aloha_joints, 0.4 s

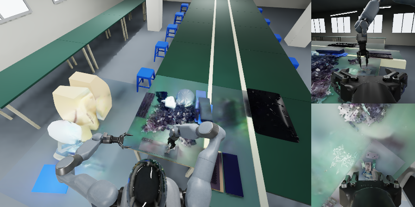R joints 49 66 -121 90 -130 6 36, 448 -143 39, -6 18 -98, -93 -37 0, 46. L joints -2 -26 64 -70 -76 -30 76, 438 193 183, 0 -99 -17, -100 0 0, 103. Camera -45 -37 1284, 64 2 -77, 1 -100 -2
[-0.031, -0.460, 1.111, -1.217, -1.329, -0.529, 1.332, 1.00, 0.849, 1.149, -2.104, 1.575, -2.274, 0.098, 0.630, 0.45]

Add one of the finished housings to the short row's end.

[-0.031, -0.460, 1.111, -1.217, -1.329, -0.529, 1.332, 1.00, 0.830, 1.153, -2.106, 1.566, -2.283, 0.088, 0.623, 0.44]
